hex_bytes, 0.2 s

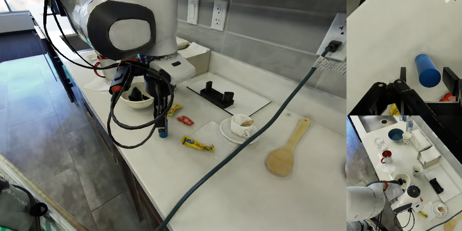R -32 338 373, 0 100 0, 1 0 100, 52. Camera 393, 0 64 77, 100 0 0

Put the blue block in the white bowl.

80080080080080080061B
